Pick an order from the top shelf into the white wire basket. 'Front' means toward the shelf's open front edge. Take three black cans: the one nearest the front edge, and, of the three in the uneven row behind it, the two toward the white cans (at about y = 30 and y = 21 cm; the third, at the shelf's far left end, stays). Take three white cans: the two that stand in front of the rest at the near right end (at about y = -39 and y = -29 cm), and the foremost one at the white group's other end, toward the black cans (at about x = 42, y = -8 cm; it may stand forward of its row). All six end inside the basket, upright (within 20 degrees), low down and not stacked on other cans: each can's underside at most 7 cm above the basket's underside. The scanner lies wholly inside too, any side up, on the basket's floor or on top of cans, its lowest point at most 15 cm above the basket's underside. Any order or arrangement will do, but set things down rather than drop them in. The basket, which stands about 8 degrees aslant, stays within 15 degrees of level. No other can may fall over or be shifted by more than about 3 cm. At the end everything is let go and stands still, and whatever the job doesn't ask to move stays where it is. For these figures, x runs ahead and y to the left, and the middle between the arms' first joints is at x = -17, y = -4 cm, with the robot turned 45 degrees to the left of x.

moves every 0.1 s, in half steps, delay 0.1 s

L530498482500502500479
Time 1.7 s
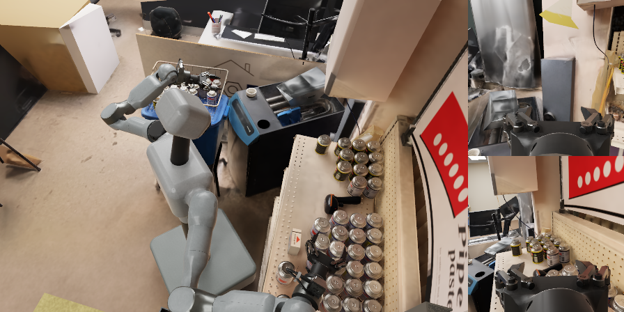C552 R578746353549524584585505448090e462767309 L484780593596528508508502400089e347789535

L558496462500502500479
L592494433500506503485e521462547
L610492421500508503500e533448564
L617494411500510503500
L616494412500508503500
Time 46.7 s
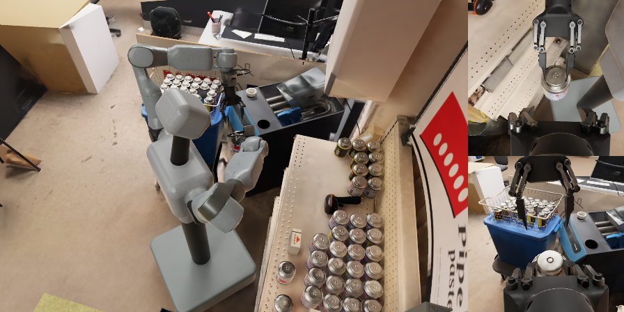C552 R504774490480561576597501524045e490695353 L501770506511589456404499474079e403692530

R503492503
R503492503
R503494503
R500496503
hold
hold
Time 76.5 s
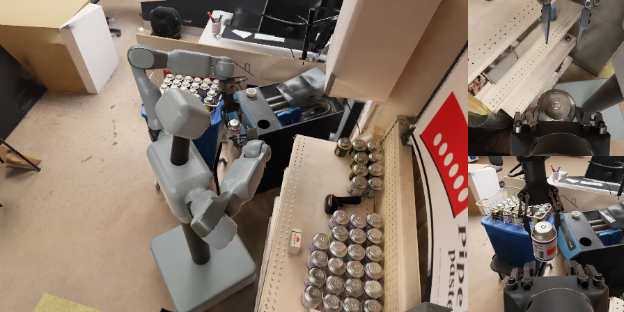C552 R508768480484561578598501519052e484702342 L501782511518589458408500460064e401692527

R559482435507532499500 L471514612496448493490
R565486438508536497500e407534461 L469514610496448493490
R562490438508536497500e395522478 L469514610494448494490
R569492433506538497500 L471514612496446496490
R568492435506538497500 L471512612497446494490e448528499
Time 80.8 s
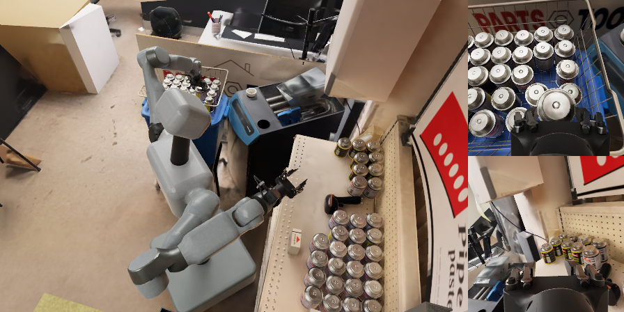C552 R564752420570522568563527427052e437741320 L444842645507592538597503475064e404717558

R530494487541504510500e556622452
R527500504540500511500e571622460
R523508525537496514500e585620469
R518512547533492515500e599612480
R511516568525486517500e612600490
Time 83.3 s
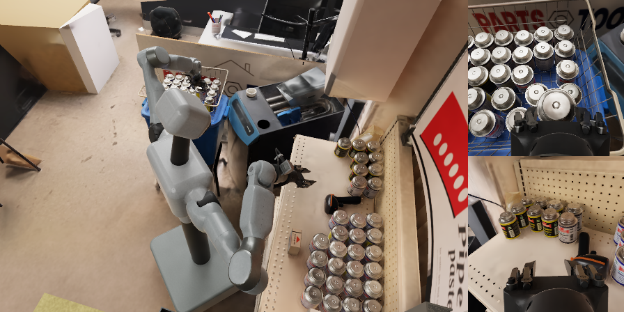C552 R581777434577555533533509406052e509742323 L444842645507592538597503475064e404717558

R518482436487518493500e472472497
R511488458492512494500e479480499
R506492475496506499500e486488497
R503496489e493496499
hold
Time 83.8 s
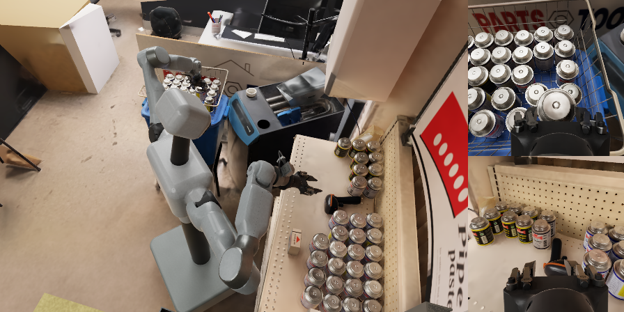C552 R584774423582554520523501403052e504735322 L444842645507592538597503475064e404717558

hold
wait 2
R524516501499504507500 L497522497497498500490
R550532501497508514500 L496542496496494501490
R581552501496512524500 L494566492493492501490e469558531
R599564503493516530500 L496574490493492501490e456574535
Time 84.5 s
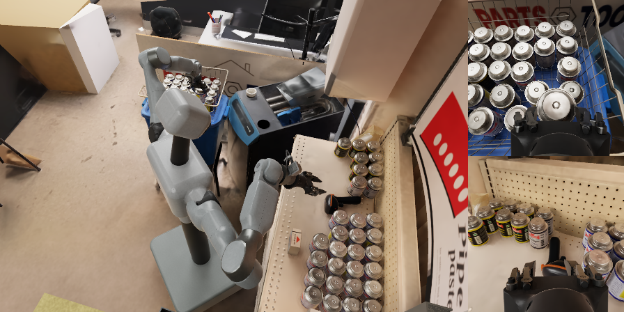C552 R591778424579559517519502402052e507730327 L444847645505593536597503477064e404720560

R607570500493516530500 L500576489493492499490
R605574503493514527500e584480583 L501572493497496500490
R589580501494512520500e582512562 L496572493496498501490e469570523
R575588504497508514500 L493570487e458578520
R558588504497502508500 L500552492
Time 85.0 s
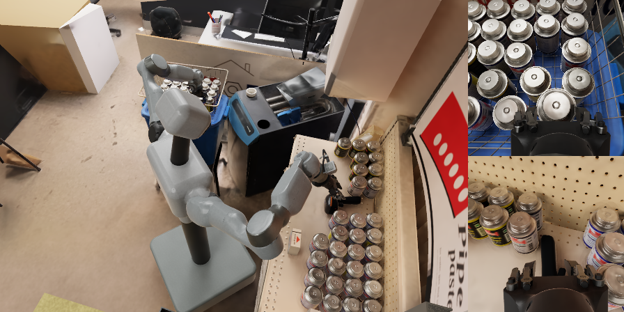C552 R616794425566575506507501400052e523722345 L442866643502594533598504481064e397737568

R550580501 L503536494
R535562501e538542510 L500526497e479536504
R525548500e533546501 L497522494e472538503
R511530503 L503512494
R503514500 L504504496
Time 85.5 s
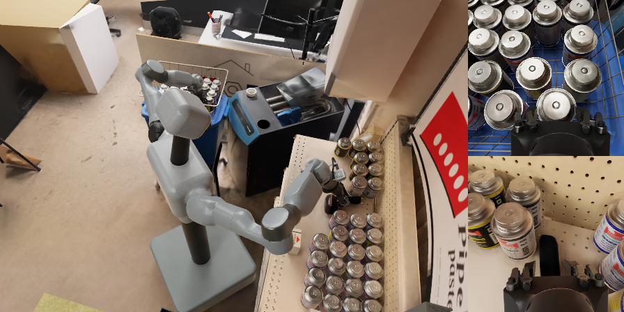C552 R626809425564577504507500400052e532728350 L442873642502595532598504481064e392746569

L501504496
L501506496
L501506496
L501504496
L501504496
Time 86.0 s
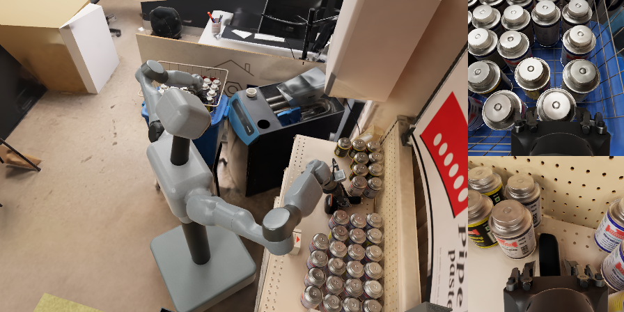C552 R626810425564577504507500400052e533729350 L442873642503595533598504481064e391747569

L499504496
L500504497
L500504497
L500504497
R500500500500500500460 L500504497500500500516
R500500500500500500460 L500504497500500500516
R500500500500500500460 L499504496499500499513
R500500500500500500464 L499502496
R500500500500500500464 L497502497
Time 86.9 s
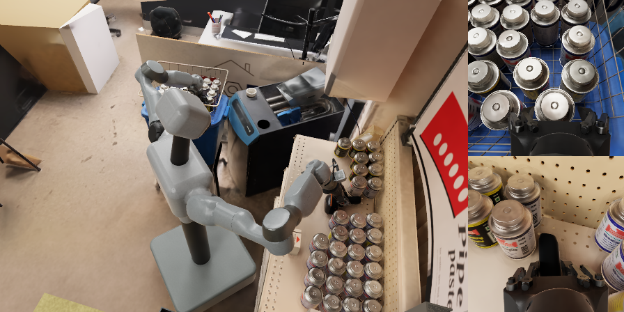C552 R626810425564577505507500400038e532729350 L442873642504595532598502481079e391746569

R500500500500500500464
hold
R490468499 L500466503
R480438497 L504432507
R465404507503496497490 L511390517507508499500
R451394513503490494490e469504458 L510370516511514497500e469430460
R421408534504476490490e465524442 L506362494516522493500e453414439
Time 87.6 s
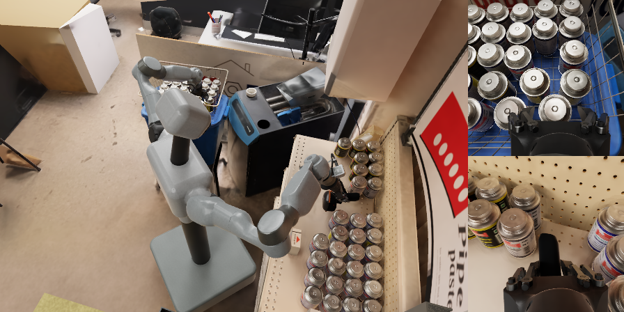C552 R621798425563577505508499400038e529728346 L443857644505594534597503478079e389737564

R395430554506466489490 L503364475518530487500
R384448568506458489490 L498374445516538487500
R386450575507454487490 L501384428516544487500e460398393
R396462588506448492490 L521404419510548490500e479414405
R408470598504444493490 L537422418506552494500
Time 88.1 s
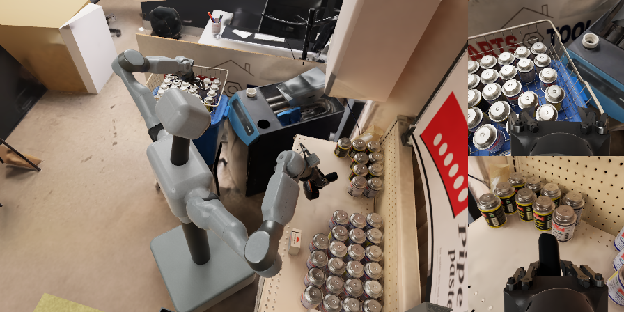C552 R595784440563571530542501409038e521734334 L447823634528586542584499446079e378714544

R427480602503446494490 L555434422503554494500
R437490603501446496490e501472516 L562436429501554496500e517458458
R447500605499446499490e494434534 L566436431503554497500e535450465
R454502601497446497490 L562438432504554499500
R459500601497446497490 L565442429501556496500
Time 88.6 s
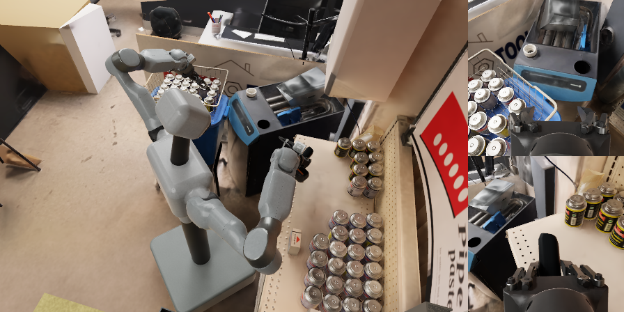C552 R577781467541568561582502443038e521730337 L462806614549584524547498412079e379703532

R454506603497446500490e524440572 L568438432501556496500e523480489
R449508605497448500490e524436586 L568438432503554497500e530478493
R445510603496446499490 L562444429503554497500
R432512605496446499490 L563446425501554496500
R424510608496446499490e523444619 L563448425501554496500
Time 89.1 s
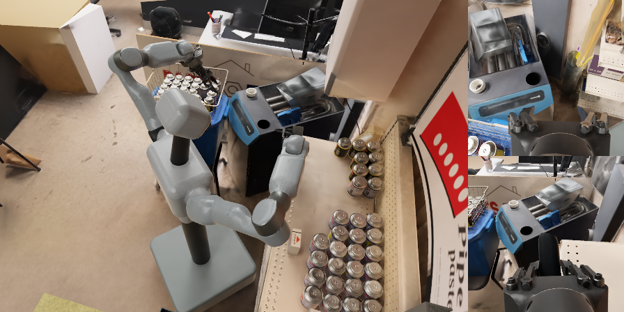C552 R563781493506568573600501490038e528718355 L480792593557582496496498400079e383700531

R407512605496446499490e512442627 L563452419500556494500
R405518598496450496490 L562454418500556494500
R393518591496450499490 L561456414500556494500
R387516588496452499490 L561458411499556496500e537510537
R390514585499456499490e503486619 L558462414499552496500e543512539
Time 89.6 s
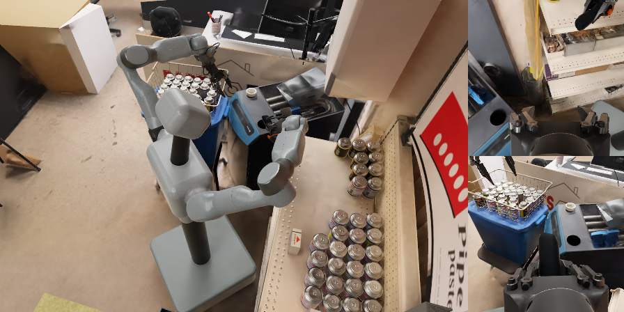C552 R540783517473569567593501537038e533710383 L496780569550580467447498415079e390701536

R391514581499456499490e497494619 L558462419497550494500
R417514561497468497490 L544470439499540496500
R439508547499478499490 L532480459500528497500
R469504523499488499490 L516488479500514497500
R492502511 L506496494
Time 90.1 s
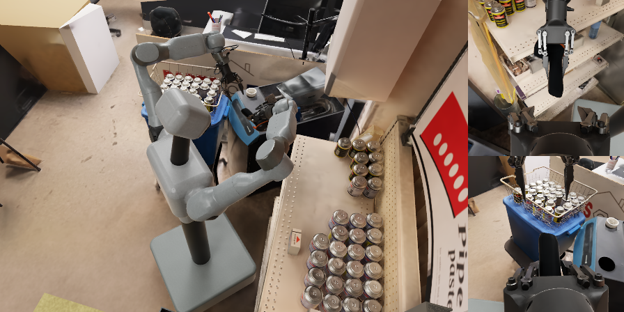C552 R520785532455570556578501562038e533709405 L507773552538578450421499439079e400702543

hold
hold
hold
hold
L516514482500500500483
L532532462500500500483
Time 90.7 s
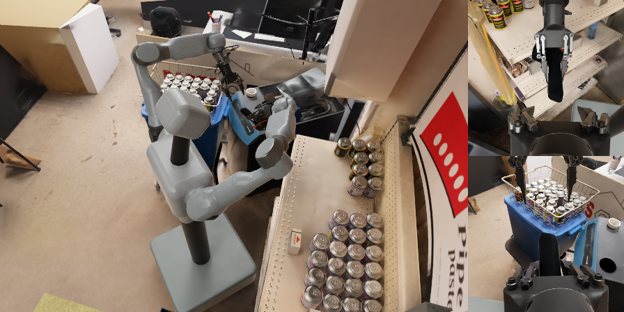C552 R520786533455570555578501563038e533709407 L508774551538578450420500440076e401702543

L541554442499502501489
L545564435
L532556445
L521542459
L510522479e509506508
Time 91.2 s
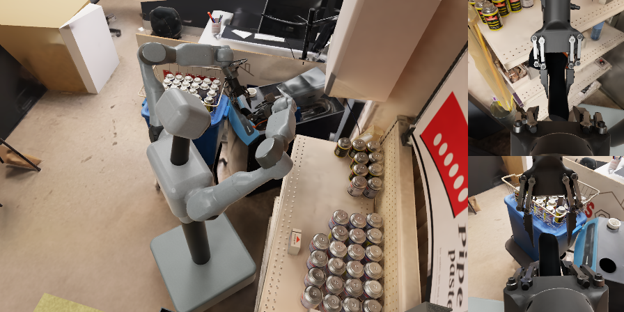C552 R520786533455570555578500563038e533709407 L518785539538577450420500440063e408701544

L501510490e499506507
hold
hold
hold
hold
L497500497500500500460
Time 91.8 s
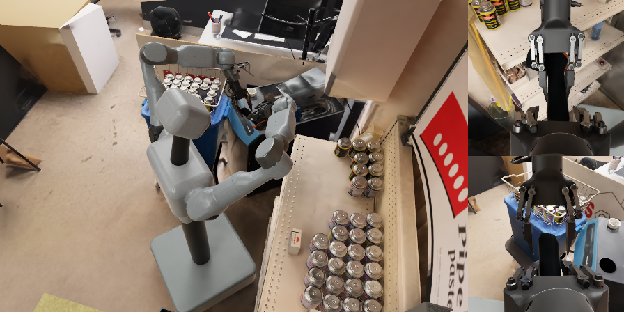C552 R520786533455570555578500563038e533709407 L519787538538577449420500440063e409702545

L497500497500500500460
L497500500500500500460
L497500500500500500463
L499500501500500500463
L499500501500500500463
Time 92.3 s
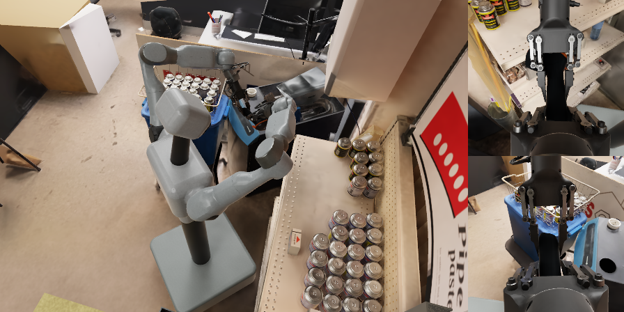C552 R520785533455570555578500563038e533709407 L518787537538577449420500440038e408702545

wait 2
R500500500500500500518
R500500500500500500518
R500500500500500500515
R499502499499500501505 L503498497
L503496497
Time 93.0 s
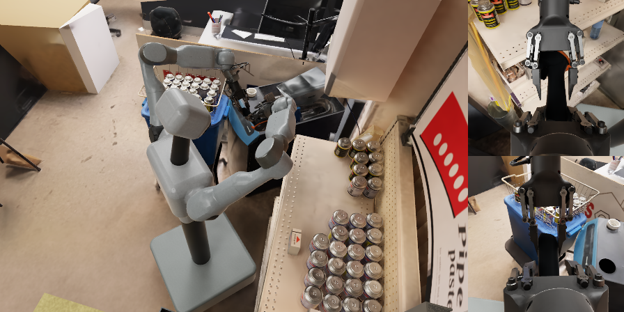C552 R520785533455570555578500563054e533709407 L518788538537578449420499440037e408702545

L501498499
hold
R506488492
R513474484
R525452477
R532442470
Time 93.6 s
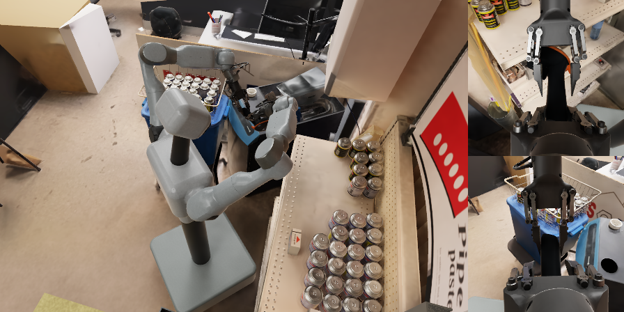C552 R520782531454570554577502563054e533709405 L518788537538577449420500440037e407702545

R538434465e497492458 L480504526500498500490
R541430462e496492456 L461508551500494500490
R540426460 L441512585501478501490
R540428460 L430512602501466501490
R538440465 L431512601500456500490e407530495
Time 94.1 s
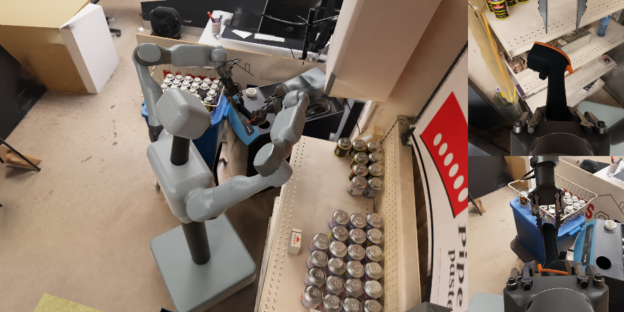C552 R528766521454570554577502564054e531706397 L509789550543578454426500432037e399704545

R534448472 L438510591499448501490e409526483
R525464477 L442508584499446501490
R520472483 L442508584500446500490
R511486491 L437512589500446500490
R508494497 L432514591499444501490
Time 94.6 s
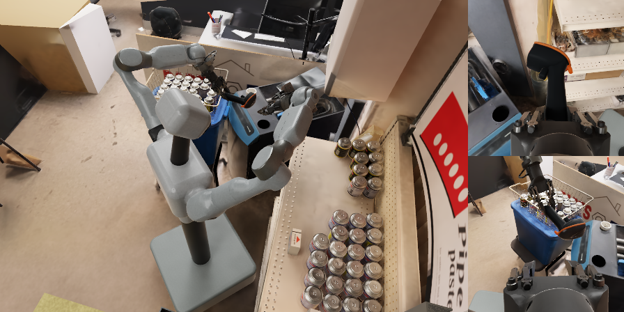C552 R533757516454570555578501563054e529705393 L494791575559578478466500406037e380709540

R504500499 L425522598499444501490
R503500497 L420526601500446503490
R503500497 L417532603500448503490
L415532605501450501490
L413536605500450503490
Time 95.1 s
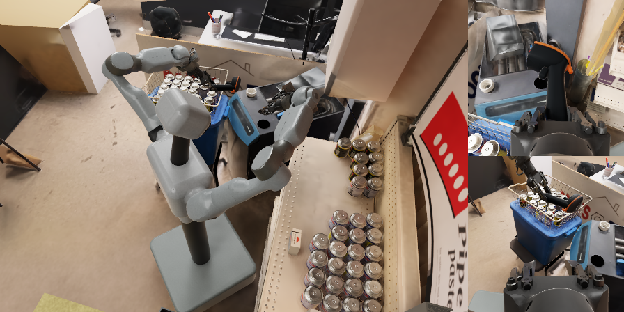C552 R534756515455570555578501563054e529705392 L475797602562578509515500401037e371709533

L411538603499452501490e507492499
L411542603499456501490e514494508
L407544605501458504490
L410544602500458503490
L410546599500460503490
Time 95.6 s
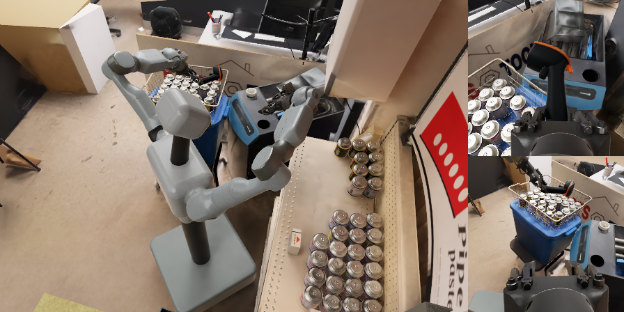C552 R534756515455570555578501563054e529705392 L453807629553578533554500416037e372710535

L407548602500462503490e520514537
L410546602500460503490e524516541
L405546603501460504490
L408544601500462503490
L408542598500462503490
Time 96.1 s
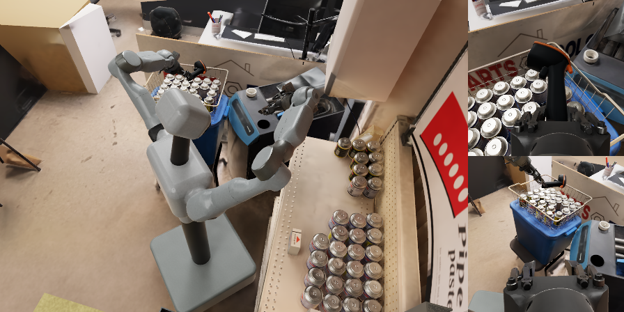C552 R534756515455570555578501563054e529705392 L430820654537579549580500440037e375716544

L413536596500464503490
L435526574500474503490e526526537
L453514555503482503490e527514527
L473504530503490503490
L489502511
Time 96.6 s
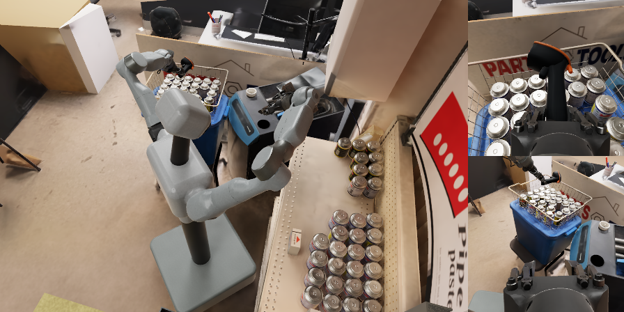C552 R534756515455570555578501563054e529705392 L414828672523580556592501461037e379724553

L497496503
L497498503
L496498501
L496498501
L496498501
L496498501
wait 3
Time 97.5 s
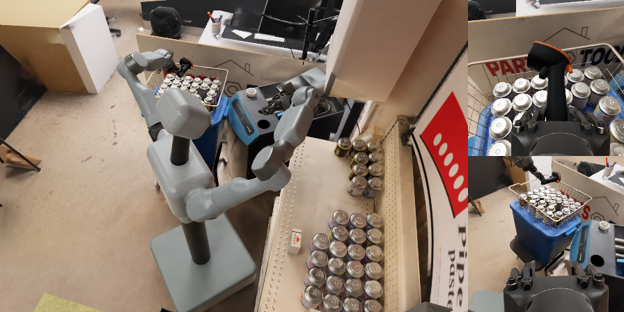C552 R534756515455570555578501563054e529705392 L413828672522579556592501462037e379726554

hold
L500528500
L499556501500496500490
L497588497497490503490
L500600497497490503490
L504600496497492500490
L501596499499490499490
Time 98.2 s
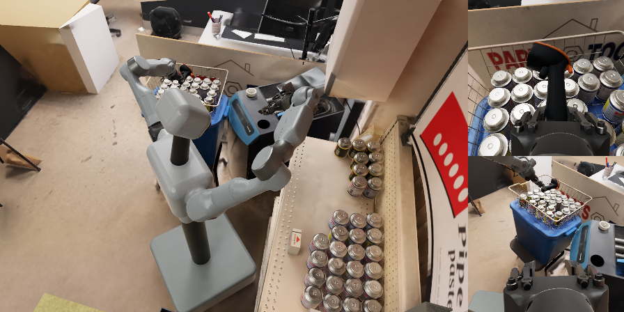C552 R534756515455570555578501563054e529705392 L412845673517580557594503467037e379734559

L500572500500494500490
L501554496e506530514
L500532500e507518510
L501526496
L503514497
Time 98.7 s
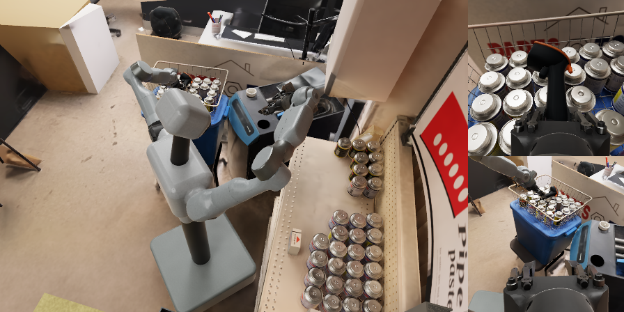C552 R534756515455570555578501563054e529705392 L411860672515580558595503470037e379743563

L504506499
L503506497
L503504497
L503504497
L503504497
L500504497
L500504497
L500504497
L500504497
L500504497
hold
L500502497499498499524
L501502499499498499524
L500500500500500500520
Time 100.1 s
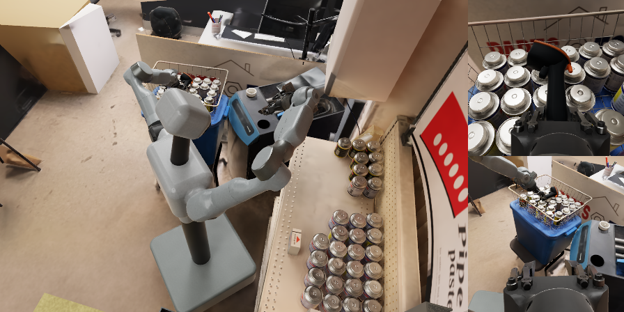C552 R534756515455570555578501563054e529705392 L411862672515580557596502471047e379744563

L500496503501500501506
L500496503
L501496501
L500496503
L501464499
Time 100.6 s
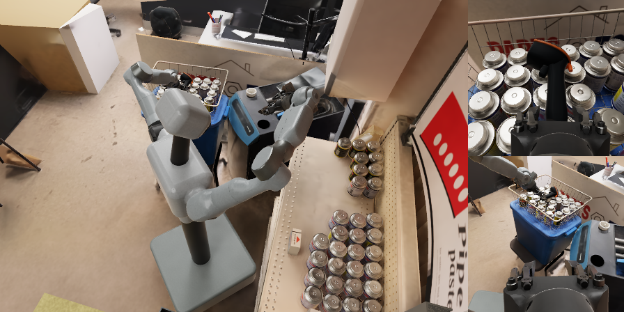C552 R534756515455570555578501563054e529705392 L411862672515580558596503471060e379743563

L500432494
L506402480
L507396462497500500500
L520404432490500501500
L529416408489500503500
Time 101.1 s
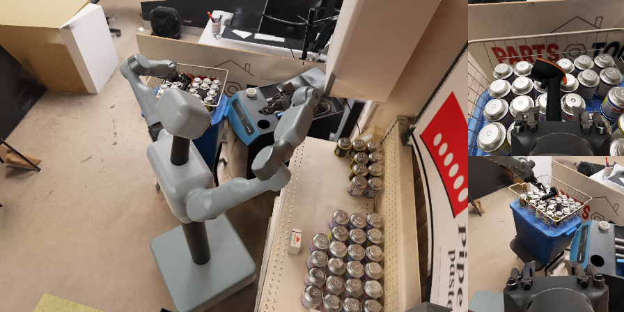C552 R534756515455570555578501563054e529705392 L413840667515581557596503472060e380727556

L538432394489502503500
L539440390486502503500e521416433
L531458412489502503500e523436449
L522470441493502504500
L510492467
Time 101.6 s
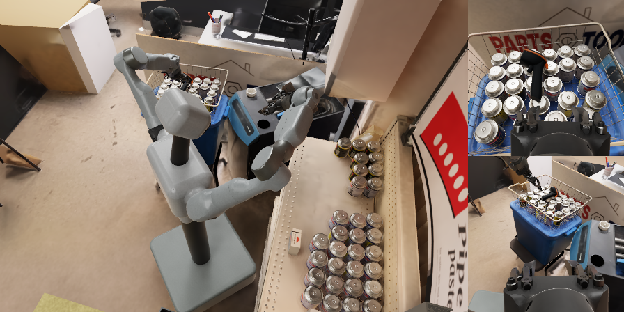C552 R534756515455570555578501563054e529705392 L420824644513586549596502471060e384707541

L506496492
hold
hold
hold
hold
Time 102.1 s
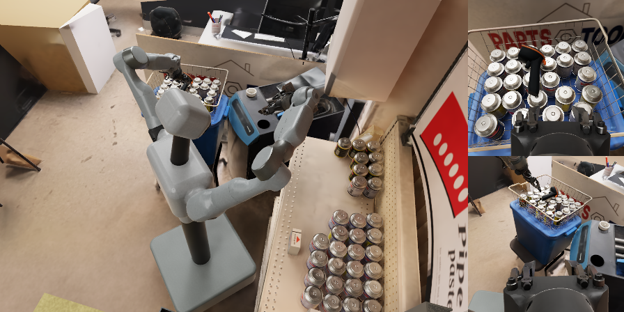C552 R534756515455570555578501563054e529705392 L421823642512587548596503471060e384706540

hold
hold
hold
hold
hold
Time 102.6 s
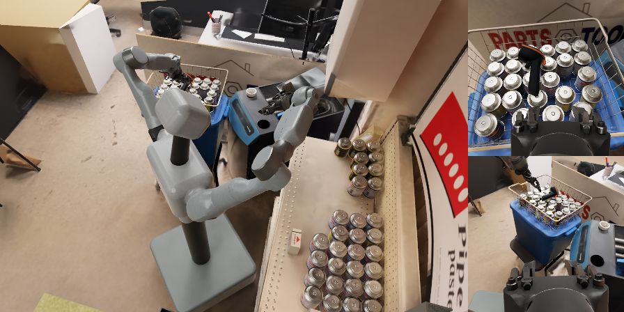C552 R534756515455570555578501563054e529705392 L421823642512587548596503471060e384706540

hold
hold
hold
hold
hold
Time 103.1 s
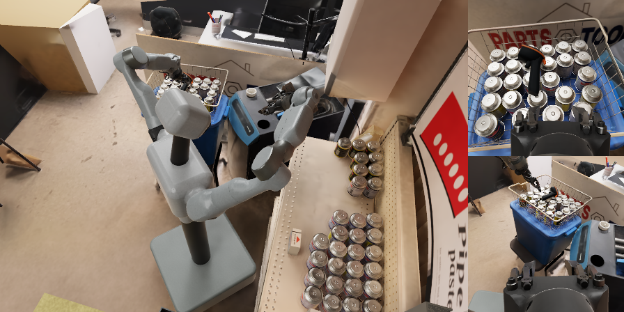C552 R534756515455570555578501563054e529705392 L421823642512587548596503471060e384706540

done
